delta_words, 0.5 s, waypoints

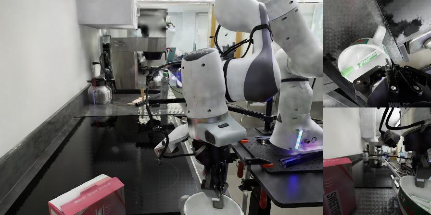R 132 364 450, 16 98 -8, 43 0 90, 6. Camera 424, 0 29 96, 100 0 0

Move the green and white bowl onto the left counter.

R right 2 up 1 away 1 tipaway 0 open 29
